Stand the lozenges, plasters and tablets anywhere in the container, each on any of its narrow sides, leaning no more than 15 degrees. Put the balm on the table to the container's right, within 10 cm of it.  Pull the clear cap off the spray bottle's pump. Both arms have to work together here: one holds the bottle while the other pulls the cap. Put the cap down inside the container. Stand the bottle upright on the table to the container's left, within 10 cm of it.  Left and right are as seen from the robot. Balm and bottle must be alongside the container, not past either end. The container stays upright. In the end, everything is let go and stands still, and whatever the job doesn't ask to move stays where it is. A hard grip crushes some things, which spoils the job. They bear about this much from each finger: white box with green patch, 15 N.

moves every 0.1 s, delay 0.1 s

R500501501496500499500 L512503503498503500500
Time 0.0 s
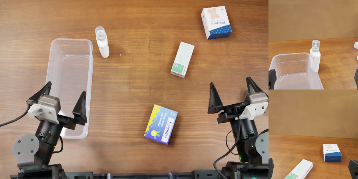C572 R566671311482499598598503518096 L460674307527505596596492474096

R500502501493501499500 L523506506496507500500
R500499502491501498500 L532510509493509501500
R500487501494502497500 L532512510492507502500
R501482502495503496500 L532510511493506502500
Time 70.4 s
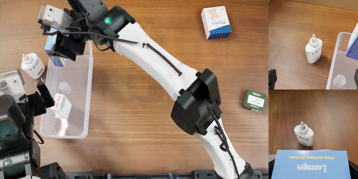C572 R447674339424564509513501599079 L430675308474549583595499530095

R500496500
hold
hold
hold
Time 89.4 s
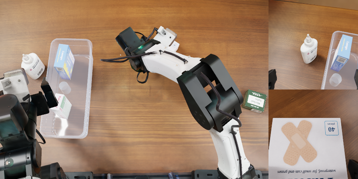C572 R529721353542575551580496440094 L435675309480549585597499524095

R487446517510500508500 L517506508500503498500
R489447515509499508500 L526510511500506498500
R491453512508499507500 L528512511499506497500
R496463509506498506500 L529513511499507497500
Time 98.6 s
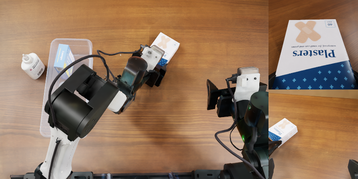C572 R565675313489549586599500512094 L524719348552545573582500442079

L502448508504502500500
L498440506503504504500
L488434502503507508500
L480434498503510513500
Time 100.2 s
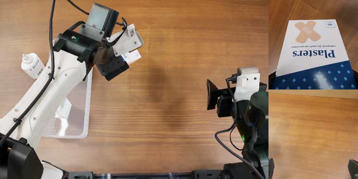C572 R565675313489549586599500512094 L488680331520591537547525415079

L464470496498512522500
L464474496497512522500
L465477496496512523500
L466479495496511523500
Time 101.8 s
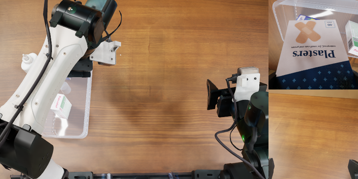C572 R565675313490549586599500512094 L460671324462591518503520402079

L492503492494504507500
L494502493495503505500
L495502493496503504500
L496502494496502503500
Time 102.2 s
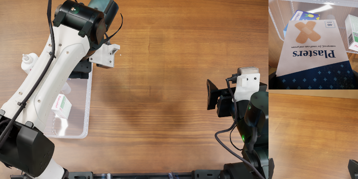C572 R565675313490549586599500512094 L459671323459590517501519402079

L496502493496502502500
L497501495497502502500
L498501497
L499499498
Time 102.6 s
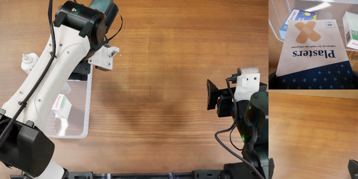C572 R565675313490549586599500512094 L458672322457589514499516401079

hold
hold
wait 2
L500510500498500499500
L499520500495500498500
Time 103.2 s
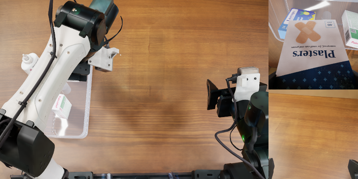C572 R565675313490549586599500512094 L458672321456589513498514401079

L499532502492500498500
L502540506492500498500
L501546507491499498500
L501544506492499498500
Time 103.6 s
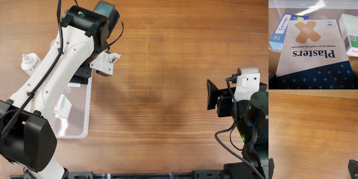C572 R565675313490549586599500512094 L458683322455589507496506400079

L501531504495499498500
L501526503496499498500
L501524503497498497500
L501525503496498497500
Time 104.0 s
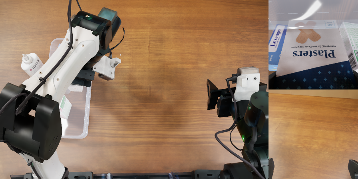C572 R565675313490549586599500512094 L458692323455589503496502400079

L500522502496498497500
L500519502498498497500
L500516502499498497500
L500515501499498497500
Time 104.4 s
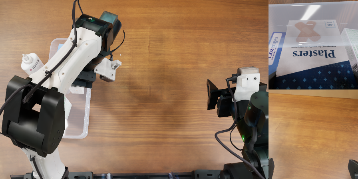C572 R565675313490549586599500512094 L458697323455589501496499400079

L500515502499498498500
L500515502499498498500
L500515501499498497500
L499512501499498497500
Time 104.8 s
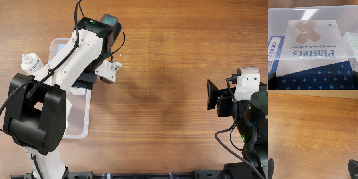C572 R565675313490549586599500512094 L458700323455589501496499400079

L499509501499498497500
L500507502499498497500
L500506502499498498500
L500506502500498498500
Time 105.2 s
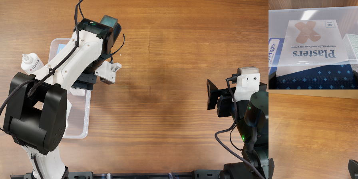C572 R565675313490549586599500512094 L458701323455589500496498400079

L500505502500498497500
L500504501500498498500
L500503500
L501502500
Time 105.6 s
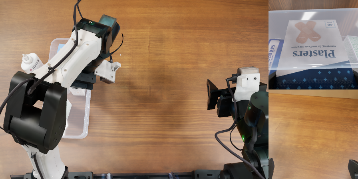C572 R565675313490549586599500512094 L458702323456590500497498400079

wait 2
L501502501
L501504501
L500506500
L500508500
L500500500
hold
L501499500
L501499500
L501498501
L501497500
L502496501
L502495501
L503494502
L503494502
L503494502501500500517
L503494502501500500517
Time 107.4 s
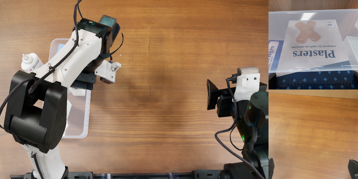C572 R565675313490549586599500512094 L458703323456590499497498400085

L503494502501500500510
L502495503
L502497503
L501498501
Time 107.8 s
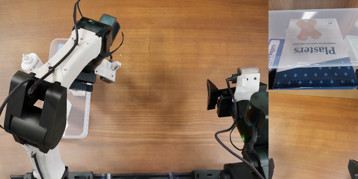C572 R565675313490549586599500512094 L458702324456590499498498400095

R507504498499502500500 L502484504503500499500
R514507497497504501500 L503470507506500498500
R516509496496504501500 L504465510508500497500
R521514493494505501500 L503462505510499495500
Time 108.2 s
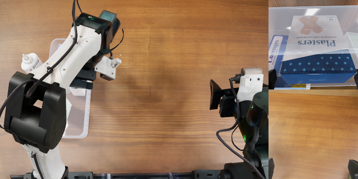C572 R569676312494551586600500507094 L458698325457590500498499400095

R526519490493506501500 L501459499511497494500
R522517491494504501500 L500464497510497495500
R521521491493504501500 L497473493509494493500
R523527489491504501500 L494483487508491492500
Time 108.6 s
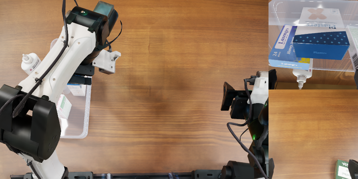C572 R580679310505556583600502493094 L459687325460592507501508400095

R525530488489505502500 L493488483507490491500
R525536487488505502500 L490490482507489490500
R525538486488505502500 L491492483508488489500
R523537486489505502500 L492493486509489489500
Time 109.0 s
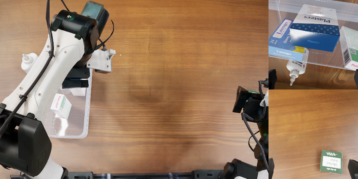C572 R590684307514562577598501481094 L457683321467594509511514401095

R522540489488507503500 L493493486511488488500
R522543492488508503500 L493493486512486487500
R515537493490507503500 L494495488509489489500
R509539497492504502500 L495496489509489489500
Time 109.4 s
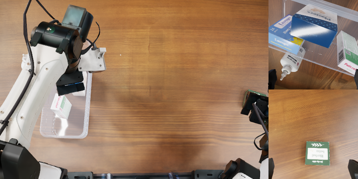C572 R599695305520572567595501470094 L454680317477596518527524407095

R505538502496501501500 L496498490509489489500
R502538502496501501500 L496498489508489490500
R498533496494500502500 L496496489510488488500
R497522493496500502500 L495496489512486486500
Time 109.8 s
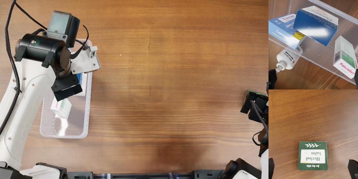C572 R602701307522572566595500469094 L453679316484596524538528412095

R496514494497500502500 L495496489514484484500
R496513494497500502500 L497497489514484484500
R496512495 L499499490513484483500
R496512495 L499500491513484483500
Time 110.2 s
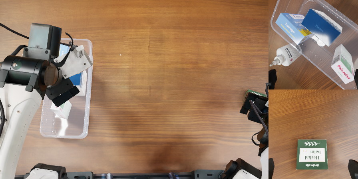C572 R602703307522573565595500468094 L451676313492593537556535424095

R496511495 L499500492513484483500
R497507497 L500500493513484483500
R499503499 L500501493513484483500
L500502494513484482500
